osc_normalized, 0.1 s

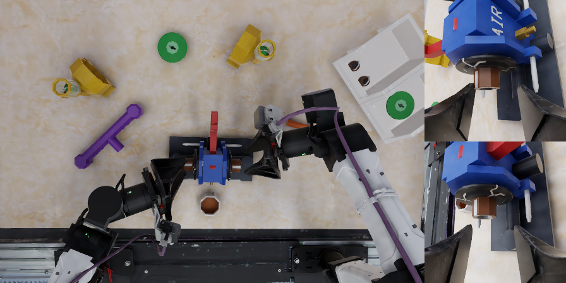R 279 -79 89, -22 91 -35, 79 -4 -62, 52. L 257 74 89, 24 -91 -33, -75 5 -66, 52. Camera 401 23 783, -11 -3 -99, 0 -100 3

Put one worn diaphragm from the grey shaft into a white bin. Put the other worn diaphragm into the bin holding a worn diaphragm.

[-0.004, 0.023, 0.004, 0.001, 0.015, 0.006, -0.14, -0.001, -0.016, 0.000, 0.000, 0.000, 0.000, -0.14]
